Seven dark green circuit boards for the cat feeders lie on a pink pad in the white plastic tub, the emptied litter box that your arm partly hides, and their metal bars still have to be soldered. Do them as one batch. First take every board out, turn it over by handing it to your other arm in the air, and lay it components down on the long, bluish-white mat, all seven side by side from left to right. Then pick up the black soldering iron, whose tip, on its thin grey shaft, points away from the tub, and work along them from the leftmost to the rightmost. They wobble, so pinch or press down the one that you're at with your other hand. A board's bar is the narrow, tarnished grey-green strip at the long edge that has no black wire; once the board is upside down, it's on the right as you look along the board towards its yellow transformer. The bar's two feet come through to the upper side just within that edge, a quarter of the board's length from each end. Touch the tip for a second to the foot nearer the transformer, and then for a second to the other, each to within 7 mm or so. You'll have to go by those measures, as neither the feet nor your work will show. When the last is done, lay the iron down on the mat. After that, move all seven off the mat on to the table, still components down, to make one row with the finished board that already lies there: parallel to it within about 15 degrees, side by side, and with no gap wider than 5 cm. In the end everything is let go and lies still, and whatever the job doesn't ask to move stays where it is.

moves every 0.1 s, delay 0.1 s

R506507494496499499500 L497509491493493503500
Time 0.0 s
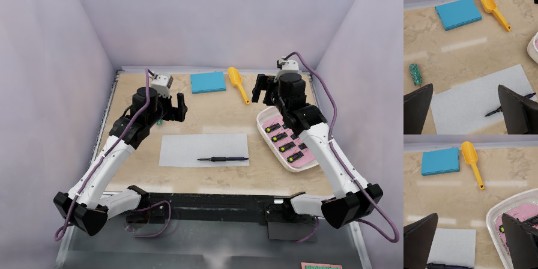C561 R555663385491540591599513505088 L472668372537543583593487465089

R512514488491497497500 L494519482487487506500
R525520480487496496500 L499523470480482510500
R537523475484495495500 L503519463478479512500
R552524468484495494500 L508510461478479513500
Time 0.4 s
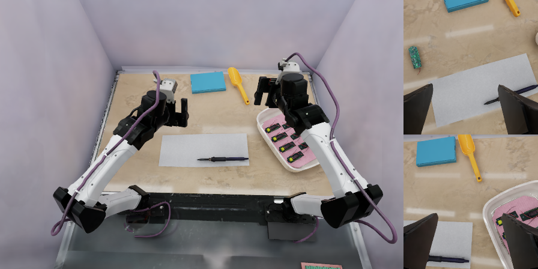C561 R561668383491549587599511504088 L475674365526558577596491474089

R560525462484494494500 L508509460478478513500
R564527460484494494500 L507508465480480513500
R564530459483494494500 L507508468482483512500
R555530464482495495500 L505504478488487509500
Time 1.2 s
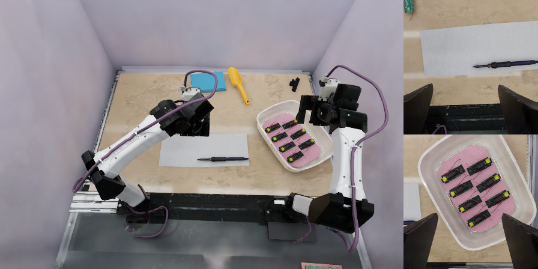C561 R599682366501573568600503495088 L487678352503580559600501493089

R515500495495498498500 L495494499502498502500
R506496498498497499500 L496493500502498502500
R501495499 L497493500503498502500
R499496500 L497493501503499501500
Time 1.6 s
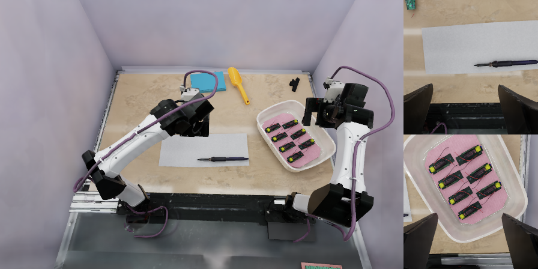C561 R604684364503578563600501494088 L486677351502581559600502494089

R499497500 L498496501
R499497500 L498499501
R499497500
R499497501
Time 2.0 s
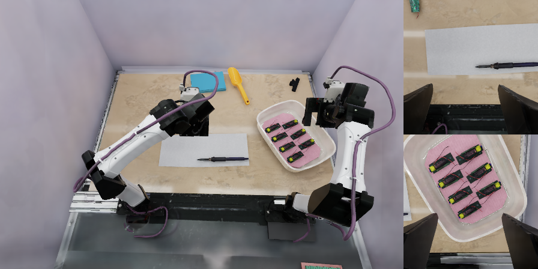C561 R604683364502578563600501496088 L485676352500579561600503495089

R499497501
hold
hold
hold
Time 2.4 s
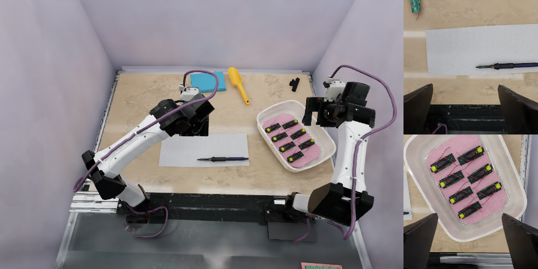C561 R604683364501578563600501497088 L485676352500579561600503495089

hold
R501507497499511503462
R502515493497521506462
R500525488494534510472
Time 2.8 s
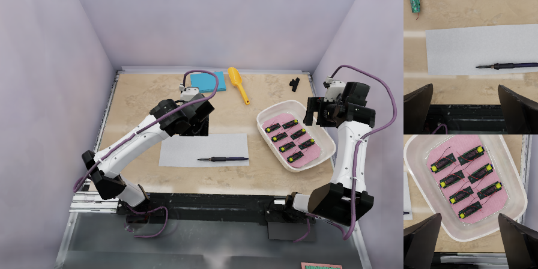C561 R604683364502578562600503493052 L485676352500579561600503495089

R498533484491543513500
R496533483491547514500
R495532484492549514500
R497533485492549513500
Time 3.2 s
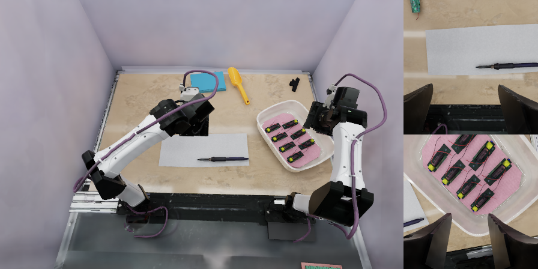C561 R602692360510585552592512463050 L485676352500579561600503495089

R497535485491549513500
R498537488491544512500
R499540490491539510500
R500543492492530508500
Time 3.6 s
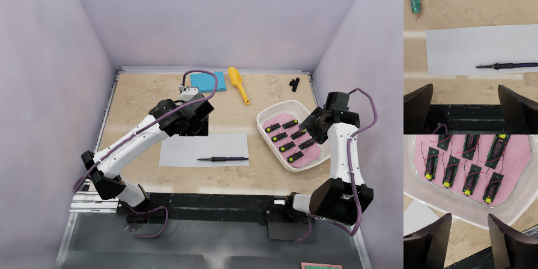C561 R601700357516590540568519429050 L485676352501579561600503495089

R501543495494523505500
R503541500497515501500
R505540503500509498500
R505539502500506496500
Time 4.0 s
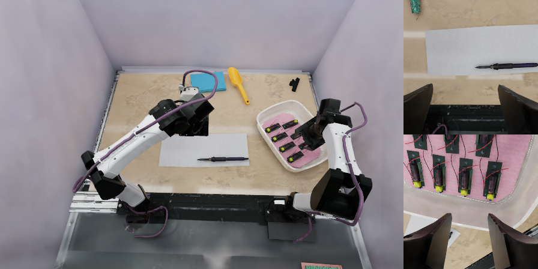C561 R600714355515594530551518416050 L485676352501579561600503496089

R504539500500504496500
R504532498499504496500
R503526496498504497500
R503516497498503496500
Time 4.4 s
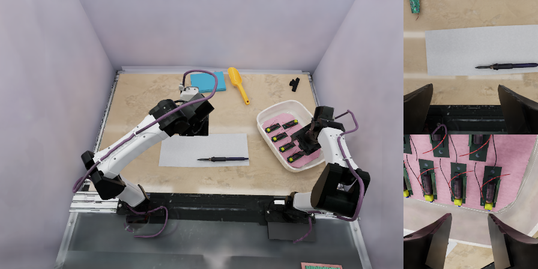C561 R600722355515595529551518416050 L485676352501579561600502496089

R503510497499503496500
R503508496499503496500
R503508495498503497500
R503508495498503497500
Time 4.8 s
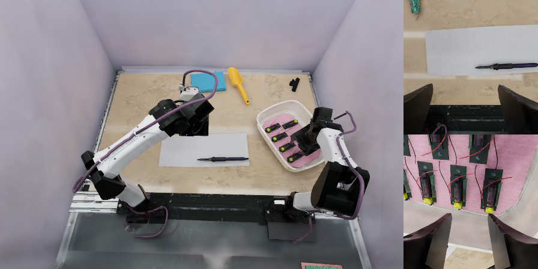C561 R600724355515594529551518416050 L485676352501579561600502496089

R503507494498503497500
R502507495498503497500
R502504497499502498500
hold
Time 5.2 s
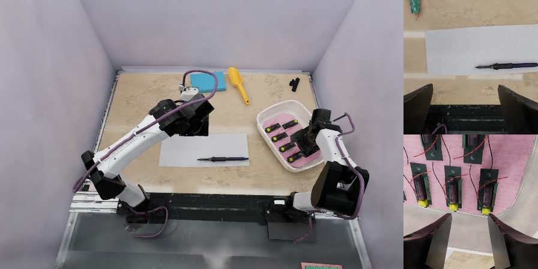C561 R600726354518595527549515414050 L485676352501579561600503495089

hold
hold
hold
hold
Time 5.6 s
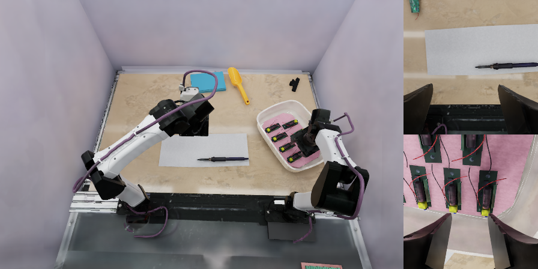C561 R601726354519594527549515414050 L485676352501579561600502495089

R500508496497500501500
R500517492493500501500
R499526488489500502500
R499533486486500503500
R499530488487500502500
R500524490489499502500
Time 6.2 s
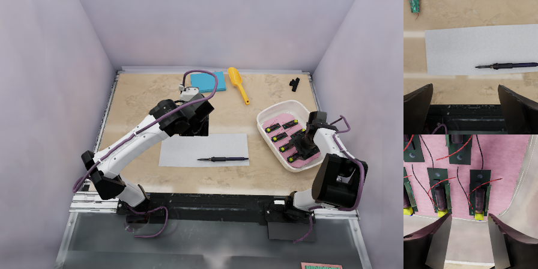C561 R600733351517597517548507413050 L485676352501579561600502495089

R500517493492499501500
R500513494494499501500
R500510494495499501500
R499509494495499501500
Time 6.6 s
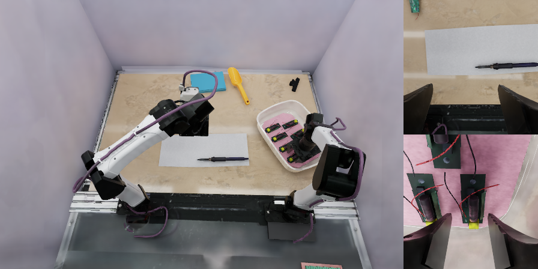C561 R600738349515598510548502412050 L485676352501579561600502495089

R499507494495499501500
R499507494495499501500
R499505495496499501500
R500504496497499501500
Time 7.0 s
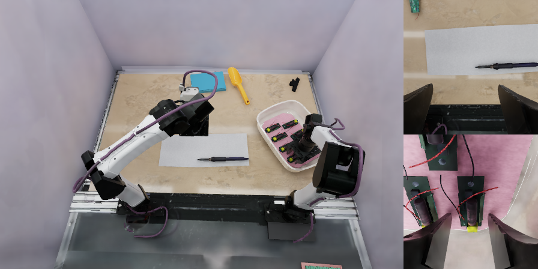C561 R600740349515599508548500412050 L485676352501579561600502495089

R500504496497499500500
R500503496497499500500
R499504496497499501500
R500504496497499501500
R500503496497499501500
R499503496497499500500
R499503496497499500460 L509502504499499493500
R499503496497499501460 L518504509498499486500
R500503495497499501470 L522506512497498478500
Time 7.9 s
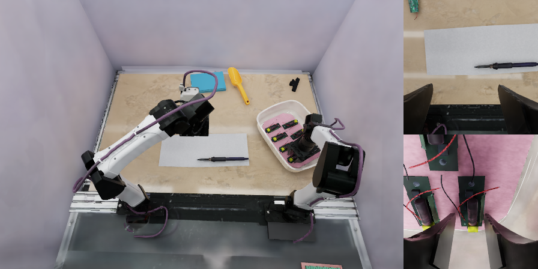C561 R600740349515599508548500412028 L487677352503580560600500495089

R499501495497499501482 L522504514497496472500
R499500495497499501482 L521500513498496468500
R498501496497499501482 L522496513498496465500
R498501496 L523495514499497465500
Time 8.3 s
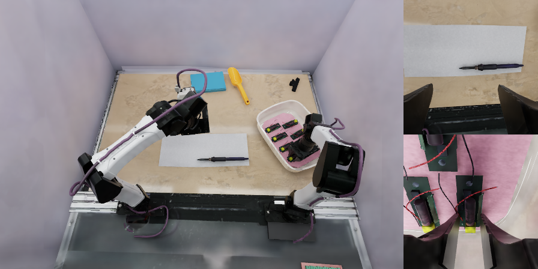C561 R600740349515599508548500412028 L489682355518581556598478501089

R498501496 L524495515499497465500
R497496491496499501490 L524495515499498466500
R496491487494500502490 L524493515499499466500
R495478484492500502490 L524491515500500466500
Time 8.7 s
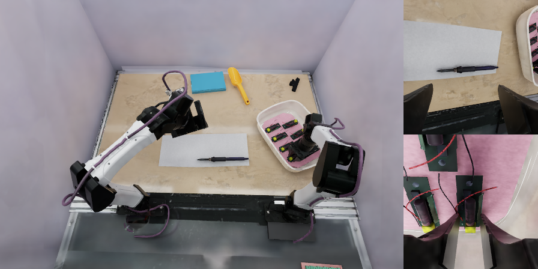C561 R600740349515599507548499412028 L491685359535576555588453508089

R495464482492500502490 L523489515501501466500
R495443488495499503490 L523488514502502466500
R494427494498499503490 L523486515503503467500
R489414506511500507490 L522484515504504467500
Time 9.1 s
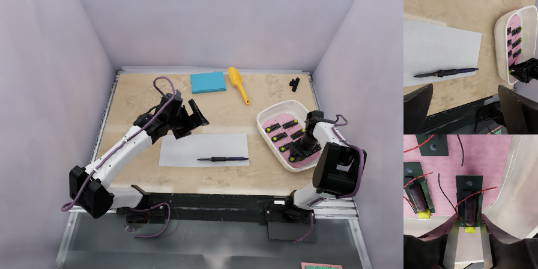C561 R599729347513599501548495412028 L493689362552567553573433512089

R482409513521501511490 L522483515505505468500
R458420520534501520490 L520483514505506469500
R438431528544500527490 L519481513506507469500
R419449529548495534490 L519482513507508470500
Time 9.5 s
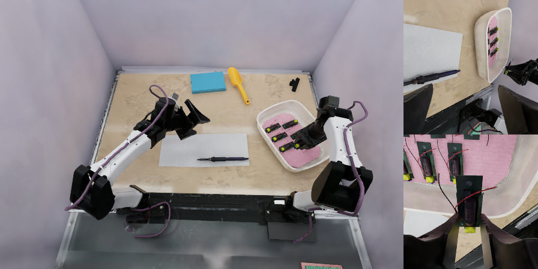C561 R594706353505596527546522414028 L496691366567552553555417512089

R409461532549491537490 L518485513506509472500
R404464533547484540490 L518488512506510473500
R404459536548481541490 L517486511507510474500
R405452533547475542490 L516486510508511475500
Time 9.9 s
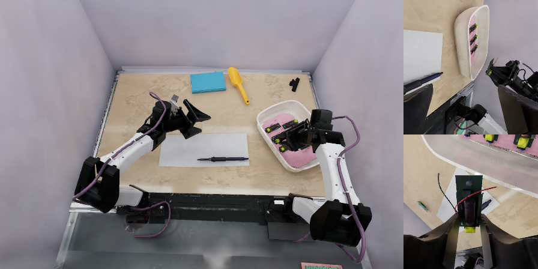C561 R572704356478580556541560431028 L498694369578538550538408511089

R405447528547471542490 L515486509508511476500
R408445520544464540490 L514486508509512478500
R409446512543459539490 L513488506509512479500
R415457504537454536490 L514489504509513481500
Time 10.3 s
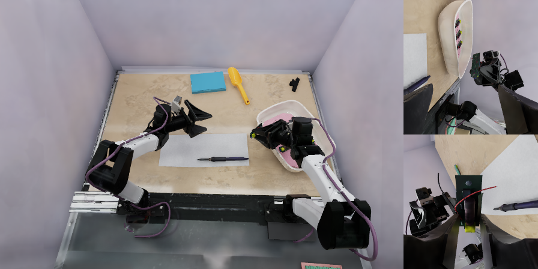C561 R545702364440544567525590463028 L502698373587521544519402508089

R420467495534449534490 L514491504508512482500
R429474492529449530490 L514493503507511485500
R439479490526449526490 L515492504507510487500
R453480492522457520490 L517489502507509490500
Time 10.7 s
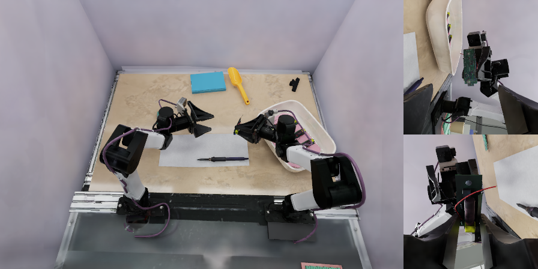C561 R529704367417523551512597477028 L505702375592511538509401508089

R467475496521467515490 L520486503507508492500
R485465492520479510490 L525483501507506494500
R493465491518486507490 L530483498506505495500
R496474490513490505490 L531485498505504496500
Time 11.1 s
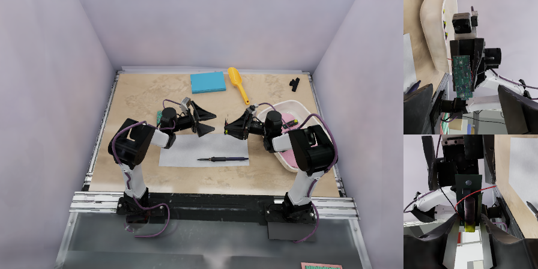C561 R520705369405507529504599488028 L509703376594507534505400506089

R497480491509492504490 L530487502505501497500
R497483492508493503490 L523488506504500497500
R497485493507494502490 L518489507504499498500
R497487495506495502490 L512490507503499498500
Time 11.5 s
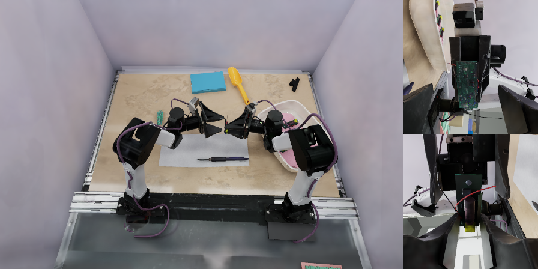C561 R519702368403503525501600493028 L517702374595505530504400504089

R498490497505497501490 L508491506503499498500
R499493498503498501490 L507492505502500498500
R500496499 L507493505
R500497500 L507493504
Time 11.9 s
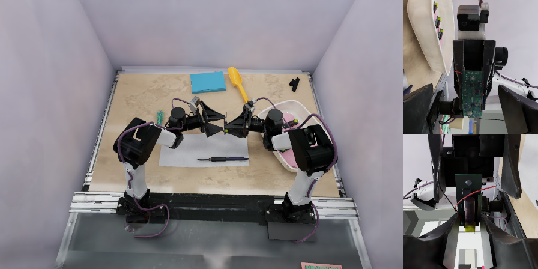C561 R519700367402501521500600497028 L517701374595505531504400504089

R500498501 L507492504502500498500
R500498501 L506492503
R500498501 L504494502
L501497501
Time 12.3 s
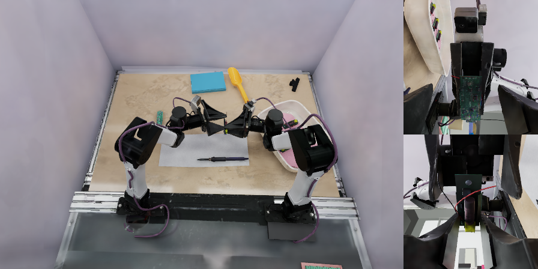C561 R519700367402501521500600497028 L519700375595503531503400502089

hold
hold
hold
hold
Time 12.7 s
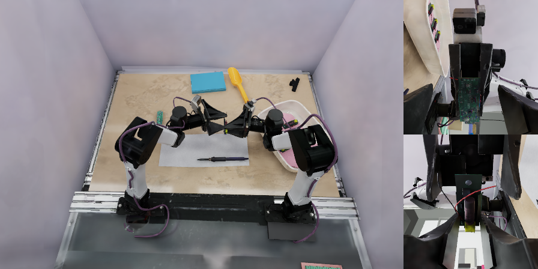C561 R519699367402501521500600497028 L519700375595503531502400502089

hold
hold
hold
hold
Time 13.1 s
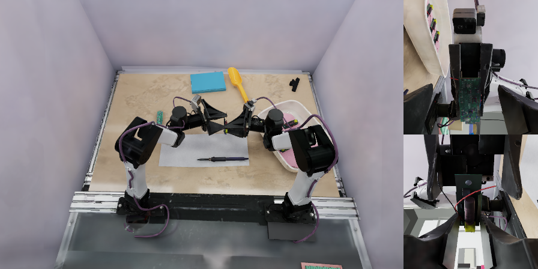C561 R519699367402501521500600498028 L519699376595502531502400502089

L501499498500500501467
L502497495500500501467
L502497494500500501475
L502496493
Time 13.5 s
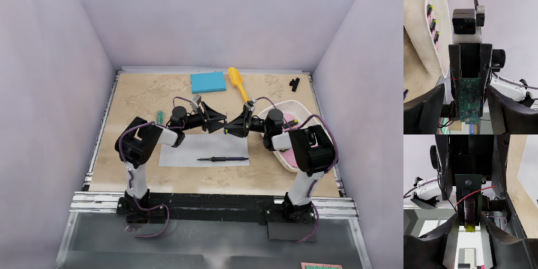C561 R519699367402501521500600497028 L519699375595502531502400502056

L501496494500500501460
L500496495500500501460
L499496495500500501466
L499500495499501501483
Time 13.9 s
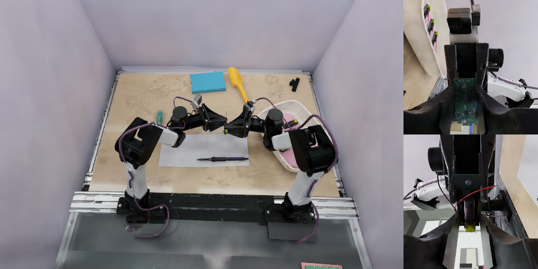C561 R519699367402501521500600496028 L520698375595501532501400501029

L499500495499501501483
L499500495499501501483
L499500495
L500501496
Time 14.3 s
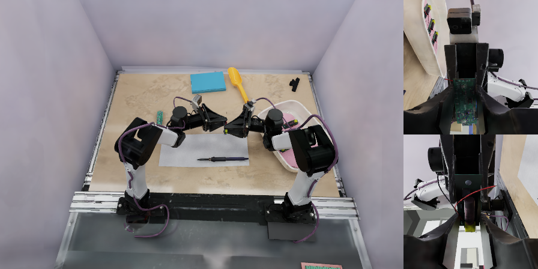C561 R518699366402501521500600495028 L519698375595502532501400502029

L500501497
R501501502 L501501498
R501501502 L501501498
L501502498
L501501498
L501502498
L501501498
L501501498
L501501498
L501501498
L500501498
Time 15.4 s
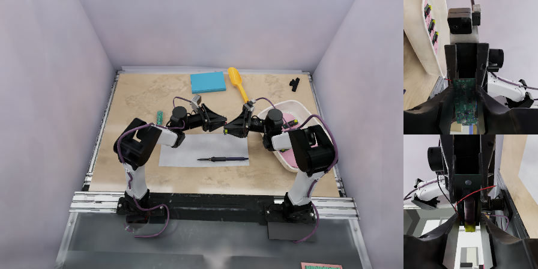C561 R518699366402501520500600496028 L519698375595502532502400501029

L501501498
L501501498
L501501498
L500501498
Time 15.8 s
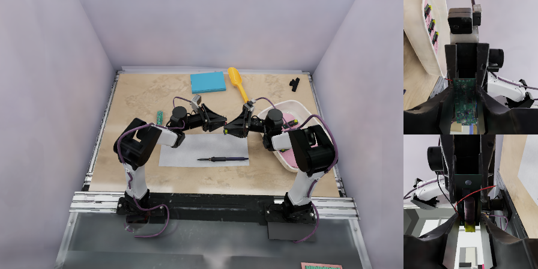C561 R518699366402501520500600497028 L519698375595502532502400501029

L500501498
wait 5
R500500501500501500520
R500500501500501500520
R500500501500501500518
R500501497 L498496506
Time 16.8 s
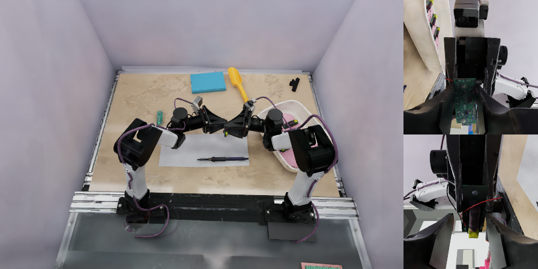C561 R518699367402500522500600499046 L520699372595504530503400503029

R500501497497498500500 L497494510503497499490
R500501497497498500500 L497494510503497499490
R500502497497498500500 L497494510502497499490
R500501497497498500500 L498494508502497499490
R500501497497498500500 L499494507502498499490
R505503497496498499500 L496497507503498500490
R511505496496498499500 L492499507503498501490
R525510499491506496500 L480509507503494506490
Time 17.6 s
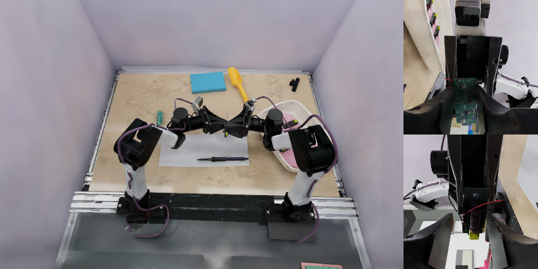C561 R518699367402501522500600499047 L520699373595504530503400503028

R538515501486515493500 L470519505503491512490
R551522497479526487500 L458528501504487522490
R557524493476533481500 L450536497504484529490
R560525490475536475500 L446539495504484535490
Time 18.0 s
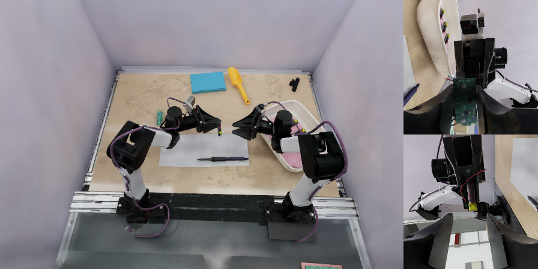C561 R532701368409512540506599485047 L510701375591514539515401500028

R562530487473536471500 L444543494503485539490
R563535483470534468500 L443547493501487543490
R564539480466532466500 L441551490498489545490
R565533481466529463500 L440552488496492547490
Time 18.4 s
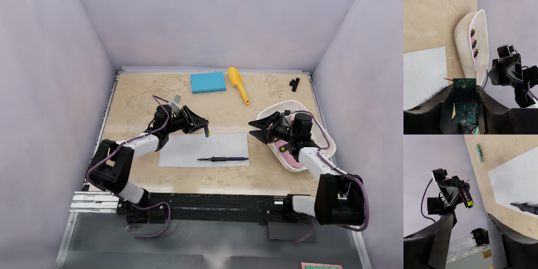C561 R550701367435541565521591464047 L495704374576536554545411497028

R566526480466526461500 L439547489496495547490
R567523477465523460500 L440538491496499547490
R568521473463520460500 L440531492496502547490
R567519475461516461500 L440528491494505547490
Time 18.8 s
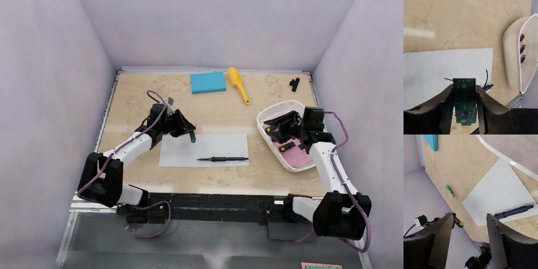C561 R568700367472572563536569437047 L481712374553563556576435501028

R566517476459512462500 L439527490492508548490
R563521482463509466500 L439527492490510547490
R560523486467506470500 L440529493488512546490
R549535489474504477500 L446535496487512541490
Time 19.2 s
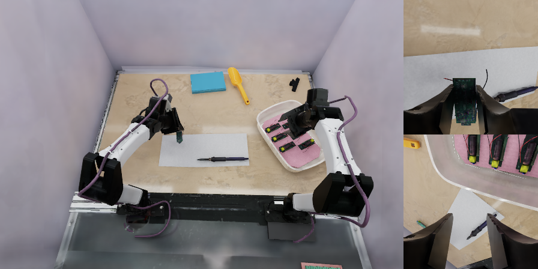C561 R584702368504591541544535417047 L468715375529580552595468496028

R539543495480502482500 L452537498488512536490
R524551495488501489500 L464543500490510528490
R514555496493500494500 L474547501492508521490
R509554492495500496500 L483545499494505514490
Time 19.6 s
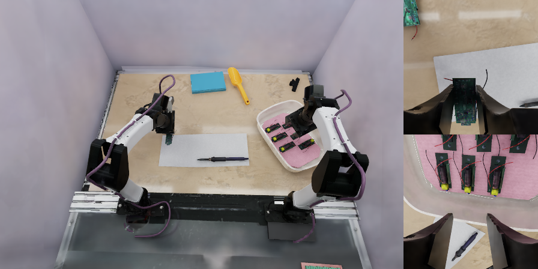C561 R592714368515595527545518413047 L458726375511590542599493489028

R507548492496500497500 L489542498496503508490
R506535492496500497500 L491536493496502506490
R505527491495500498500 L491530490496501505490
R505517492496500498500 L492522492496501505490
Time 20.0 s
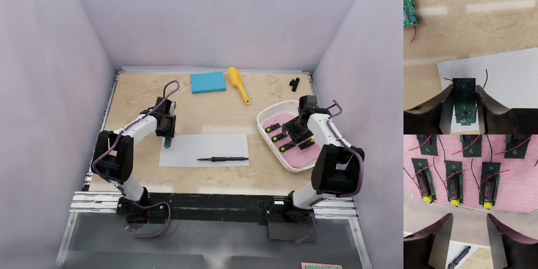C561 R592725367515596525545516412047 L457734375508592539599497487028

R505514491495500498500 L492517492497501505490
R505511489495500498500 L492515493497501505490
R505511489495500498500 L492514492496500505490
R505511489495500498500 L492515491496500505490
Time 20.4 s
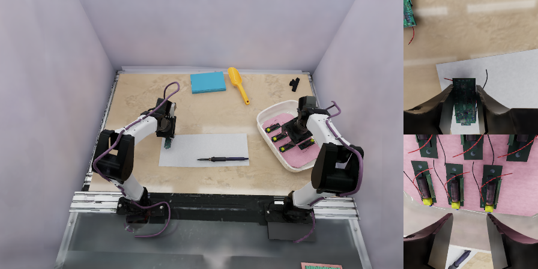C561 R592726367515596525545516412047 L457734376508591540599497487028

R505511489495500498500 L492515491496500504490
R504510489495500498500 L493514491496501504490
R503506492496499498500 L495509494497501503490
R501502496 L497503498
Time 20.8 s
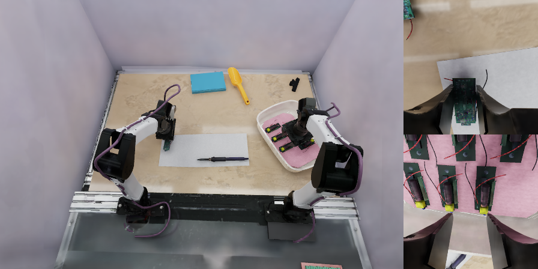C561 R593728365516596522545513412047 L455738373505593536599500486028

R501500498
R500500498
R499500498
R499499498
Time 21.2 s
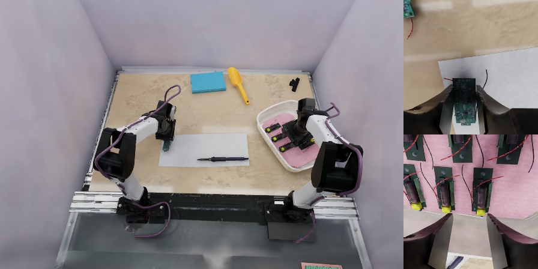C561 R594728365517596521546511412047 L455738374504593536599501486028

R499499499
R499499499
hold
hold
hold
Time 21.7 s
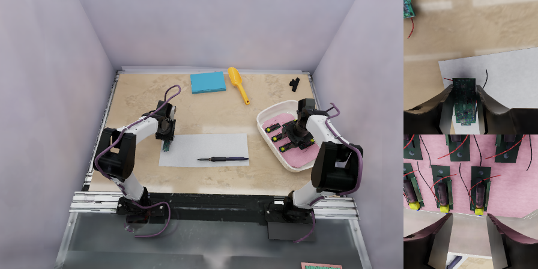C561 R593729364517596520546511412047 L455738373504593536599501486028

hold
R499499502
R499499502
R499499502
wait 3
R500506500499501501500
R499513498497501501500
R499521496494501501500
R497527494492501502500
R498526494492501501500
R499523494493501501500
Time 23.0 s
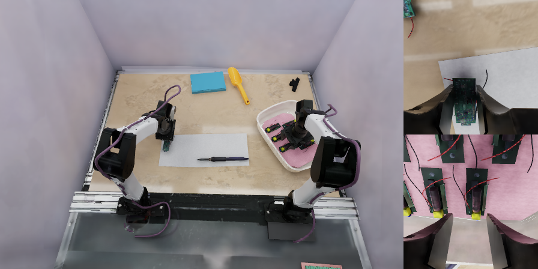C561 R593734363516598514546505411047 L455738373504593536599501486028

R499517495495501501500
R500514495496501500500
R500511496497501500500
R500510496
